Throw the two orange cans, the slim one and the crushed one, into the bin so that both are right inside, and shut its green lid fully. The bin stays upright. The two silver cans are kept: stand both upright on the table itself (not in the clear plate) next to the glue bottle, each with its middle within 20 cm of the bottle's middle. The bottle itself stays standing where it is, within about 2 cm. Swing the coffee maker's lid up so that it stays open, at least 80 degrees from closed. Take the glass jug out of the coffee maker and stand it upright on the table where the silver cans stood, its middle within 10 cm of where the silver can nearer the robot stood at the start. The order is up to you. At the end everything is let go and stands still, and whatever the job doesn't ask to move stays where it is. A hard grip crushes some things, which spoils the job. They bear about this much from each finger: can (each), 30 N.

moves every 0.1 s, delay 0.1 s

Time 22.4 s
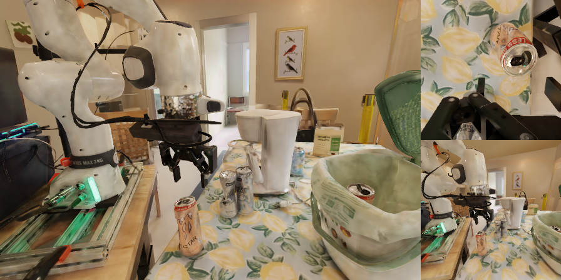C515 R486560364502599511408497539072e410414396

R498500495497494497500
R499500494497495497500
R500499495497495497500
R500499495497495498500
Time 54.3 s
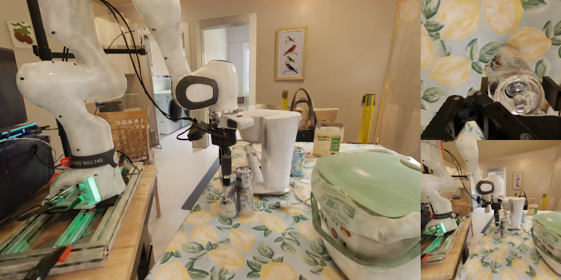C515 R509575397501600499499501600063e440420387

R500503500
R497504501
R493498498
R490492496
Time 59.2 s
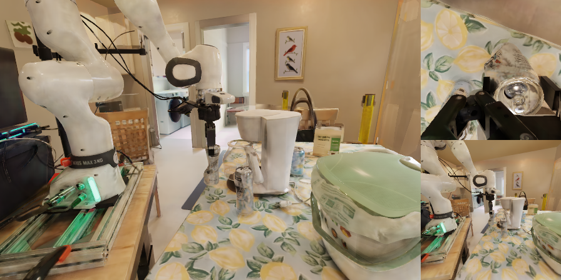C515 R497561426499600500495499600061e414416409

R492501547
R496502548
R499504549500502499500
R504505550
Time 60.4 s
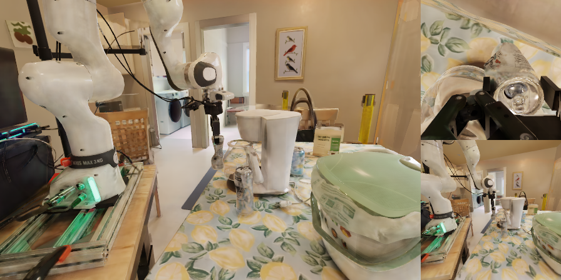C515 R503562462503600499493501600061e440420399

R521507546500502503500
R521507545499502503500
R522507544498502502500
R523507543498501502500
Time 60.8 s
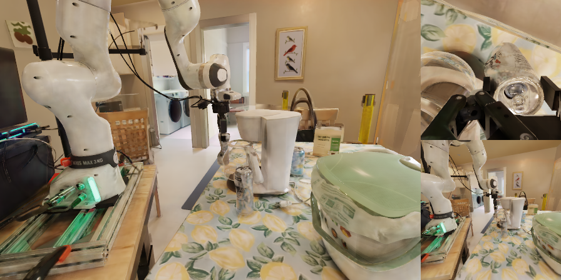C515 R512563475501600501493499600061e454427398

R523508543
R522510543
R522512544
R521514543
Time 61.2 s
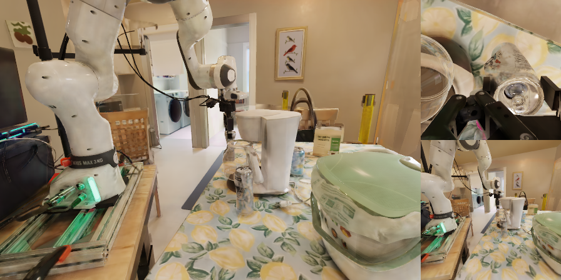C515 R520563486501600502493498600061e464434402

R519515541
R513514532
R509516527
R506517522
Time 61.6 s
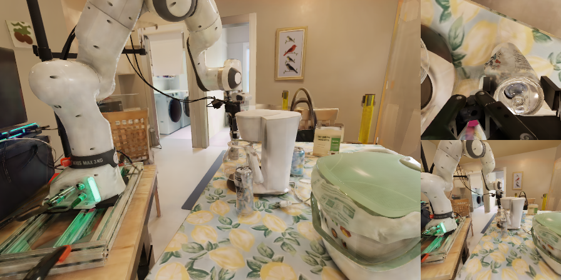C515 R526566496500600502493498600061e471442407

R503515518
R500516513
R497515509
R496514506497501500500
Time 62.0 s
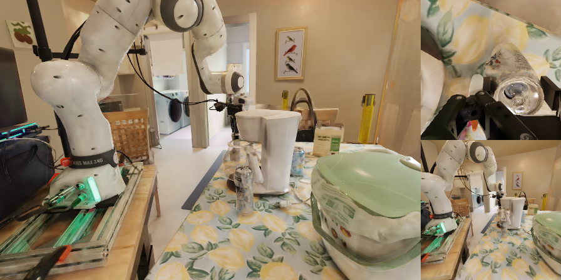C515 R528570500499600502493498600061e474446410

R495510505
R495510505
R495510505
R495511505
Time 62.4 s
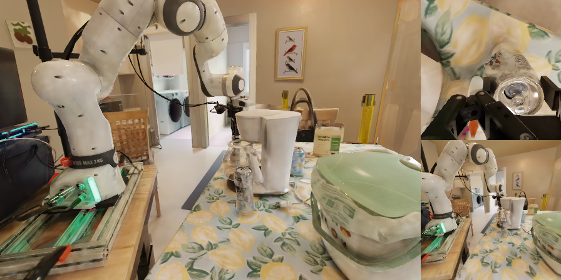C515 R528573500499600502493498600061e475448411

R495512506
R495509506
R495506507
R495504507
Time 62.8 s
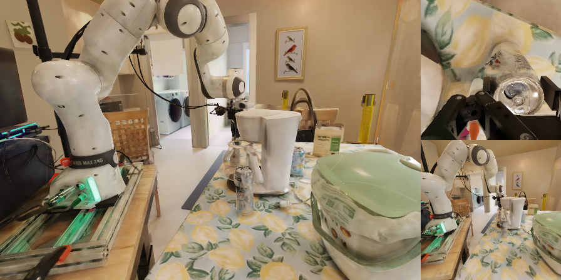C515 R528575500498600501493499600061e476449412

R495504506
R495504506499501498521
R495504505499501499521
R495504504499501499519
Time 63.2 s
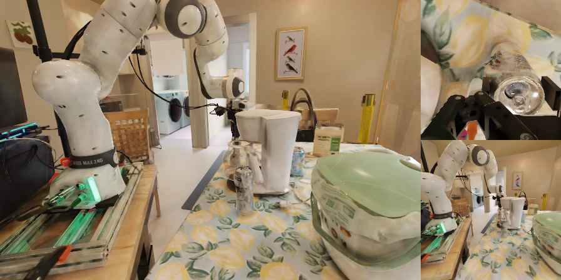C515 R528575501499600500493500600063e476450412

R498501502500500499509
hold
R503498499
R502498498
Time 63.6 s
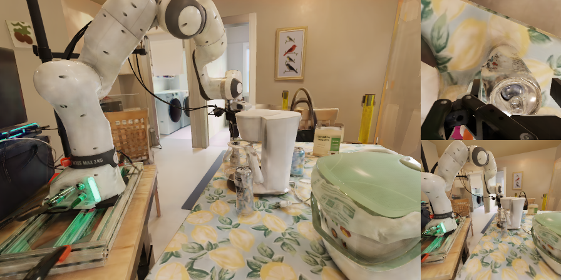C515 R527577502500600499493501600082e475450414

R501498499
R500498499
R500498499
R500498499
R499498498
R499498499
R499498499
R499498499
R498498499
R498499499
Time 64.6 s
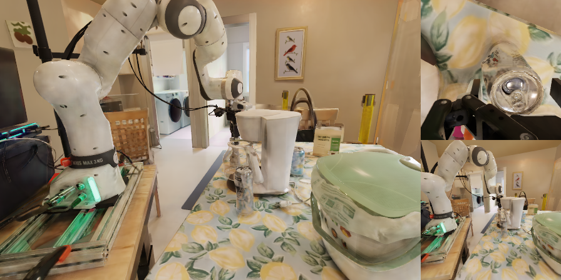C515 R528576502500600500494500600082e475450414

R498499499
R498500499
R498500498
R498500498
R498500498
hold
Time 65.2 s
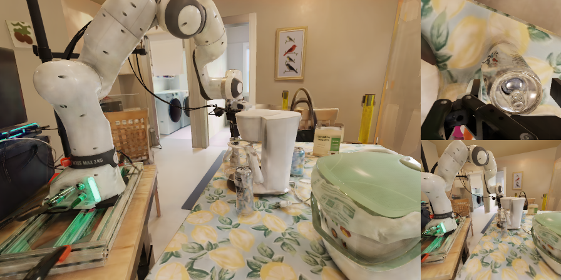C515 R527576502500600500493500600082e475450414

hold
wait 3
R500491501
R500482501
R500469500
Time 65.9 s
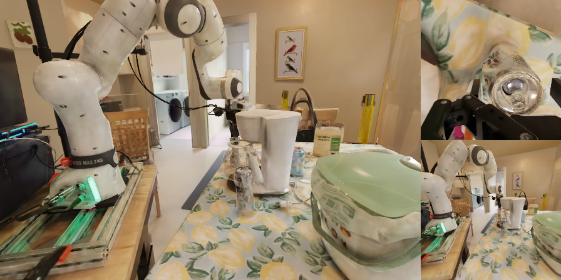C515 R527575502500600500493500600082e475449413

R499459498
R492457487
R487459478498498501500
R480467468498497501492
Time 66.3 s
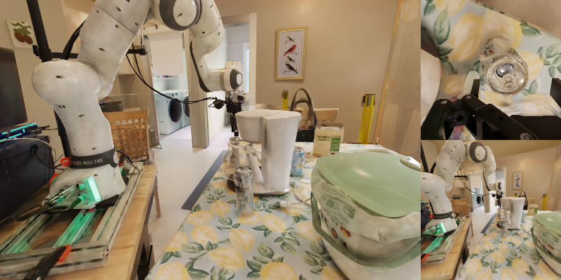C515 R528565502501600502493498600082e471444411

R476473460498497501492
R474478456498497501493
R474481456499497500500
R475482457500496499500
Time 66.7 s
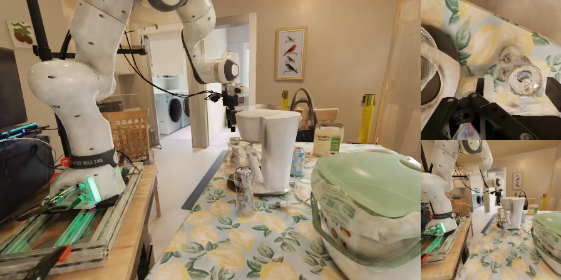C515 R523558494500600500489500599073e465436406

R476483458500496498500
R477483458500496498500
R479483458501496497500
R482483457501496497500
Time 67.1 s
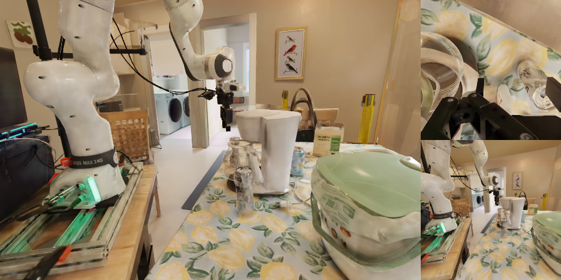C515 R515554480499600500484500599073e453426401

R485484456501496496500
R489485455500496495500
R492485455500496495500
R497485455499496494500
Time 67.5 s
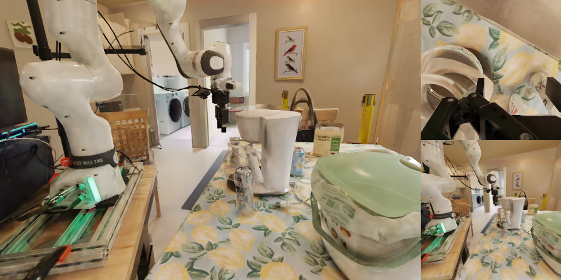C515 R509552467498600502480498598073e438419402

R500486455499496494500
R505487456499495493500
R507488457500495494500
R511490460501495495500
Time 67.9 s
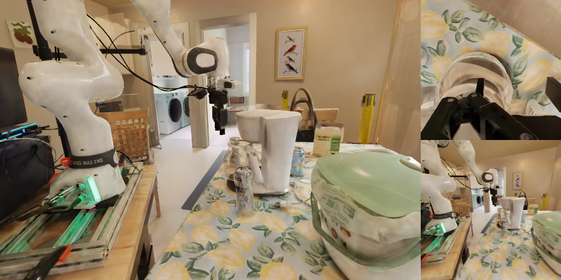C515 R507551454500600500477500597073e424416407

R512491463502495495500
R514493466502494496500
R515495468503494496500
R516497470503494497500
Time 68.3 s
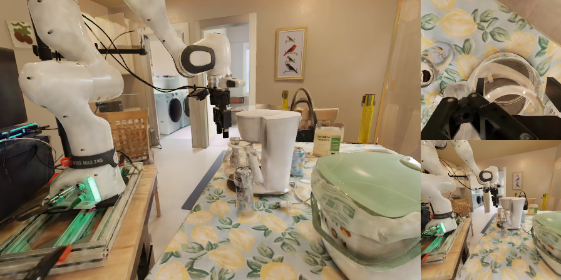C515 R510550436503600499473502596073e417416409

R518499471503494497500
R520501471503494497500
R522503470503494497500
R524506469503494497500
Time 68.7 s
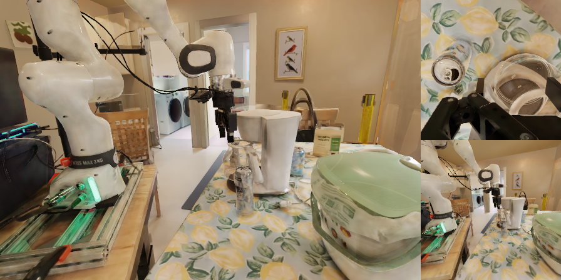C515 R513551424505600500468502595073e417416407

R526508469503494498500
R522507481503495499500
R522509484503495499500
R522509488503495499500
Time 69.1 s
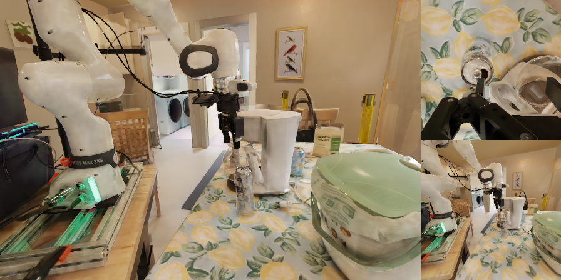C515 R516553413506600500465502594073e420415404

R523508488502495498500
R521506494503496498500
R521506496503496499500
R520505497503496499500
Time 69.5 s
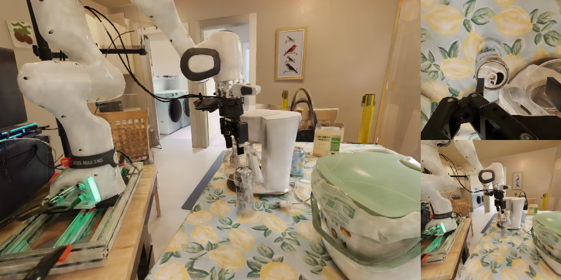C515 R518556406507600501462502593073e424416401

R520505497502496499500
R520505498503497498500
R519505499503497498500
R519505499503497499500
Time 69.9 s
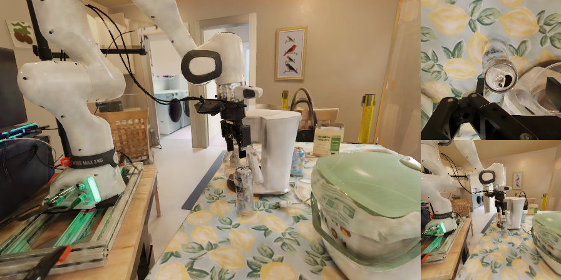C515 R519557403507600501461502592073e427416399

R518505499502497499500
R518504499502498499500
R518503502503498499500
R518501504503499499500
